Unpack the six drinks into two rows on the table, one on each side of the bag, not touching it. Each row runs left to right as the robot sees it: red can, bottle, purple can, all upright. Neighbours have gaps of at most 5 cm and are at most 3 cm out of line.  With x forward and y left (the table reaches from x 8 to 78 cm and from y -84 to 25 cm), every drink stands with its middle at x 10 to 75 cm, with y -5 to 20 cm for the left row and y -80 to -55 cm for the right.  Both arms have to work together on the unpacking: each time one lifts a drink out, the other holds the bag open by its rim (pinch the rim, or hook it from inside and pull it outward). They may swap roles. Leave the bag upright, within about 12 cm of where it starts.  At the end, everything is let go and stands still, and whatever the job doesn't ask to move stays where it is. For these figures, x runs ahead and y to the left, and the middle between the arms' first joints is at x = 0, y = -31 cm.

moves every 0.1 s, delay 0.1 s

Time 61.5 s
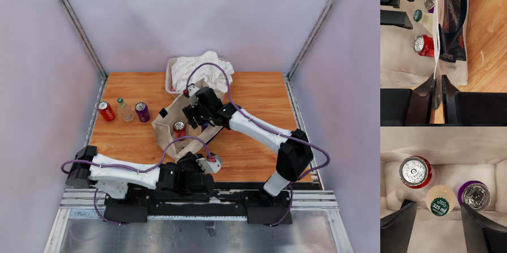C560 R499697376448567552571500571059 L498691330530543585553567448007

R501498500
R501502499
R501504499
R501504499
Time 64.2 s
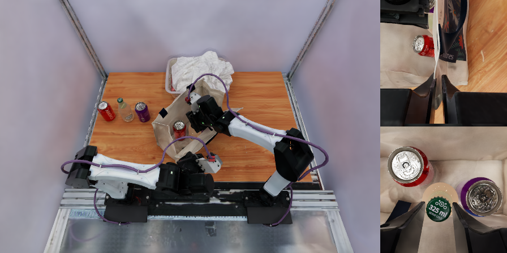C560 R500708375447567552571500571036 L498691330530543585553567448007

R499500501501500500465
R499491501
R499483501
R499466501
R499449501
R498424501
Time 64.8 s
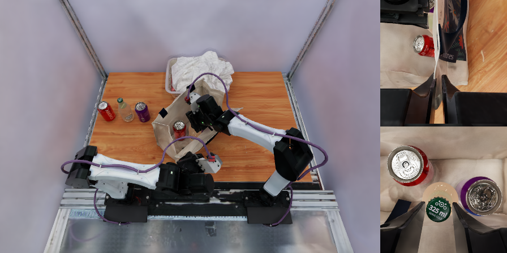C560 R500707374449569551571500571036 L498691330530543585553567448007

R496401504504500504490
R494389505506502507473
R492384506507503509473
R496391504507505509473
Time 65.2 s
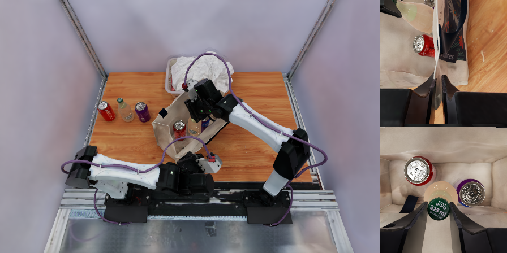C560 R498686376449570550570500571028 L498691330530543585553567448007

R500401501505507509490
R512416498504508507490
R521426495504509505490
R539434493504510503490
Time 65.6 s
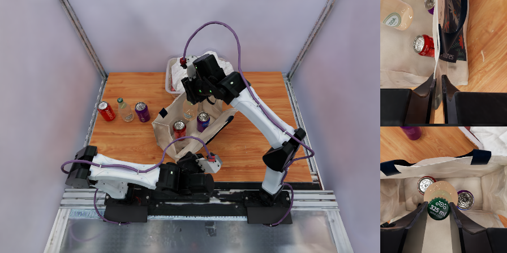C560 R496661379447565554573502568028 L498691330530543585553567448007

R555437494505512502490
R574443497506513502490
R587447499507514501490
R592456502508512501490
